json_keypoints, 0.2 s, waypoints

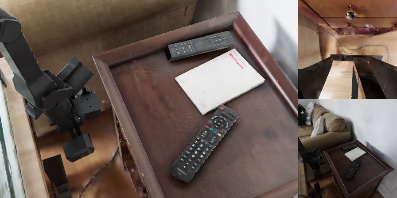R 218 109 192, 22 2 -98, 4 -100 -1, 74. Camera 236 -339 1013, 18 50 -85, 94 -34 0
{"arm": {"points": [191.5, 106.3, 308.6, 215.9, 155.5, 192.0, 219.5, 61.7, 191.0]}}

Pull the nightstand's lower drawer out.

{"arm": {"points": [194.9, 105.6, 293.8, 217.5, 155.6, 177.5, 221.7, 63.4, 175.4]}}
